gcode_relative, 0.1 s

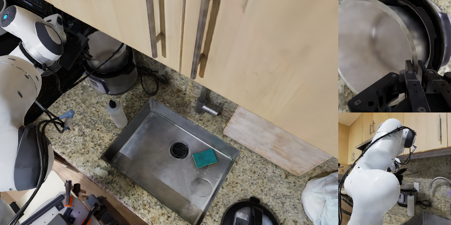R 585 438 410, 48 0 -88, -88 1 -48, 10. Camera 328 -242 1135, 34 29 -89, 65 -76 0

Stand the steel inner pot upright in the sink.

G91 G1 X-5.3 Y-0.2 Z9.9 A0.0 B-2.7 C-0.2 S0.0
